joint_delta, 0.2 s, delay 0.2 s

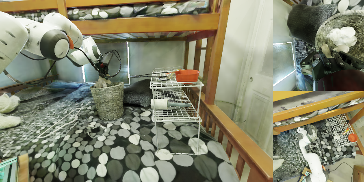R joints 20 46 30 -70 -43 140 -69, 685 537 308, 49 21 -84, -63 -58 -51, 35. Camera 224 -488 528, 57 77 -30, 80 -60 -1

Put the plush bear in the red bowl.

R444239458233472602727465
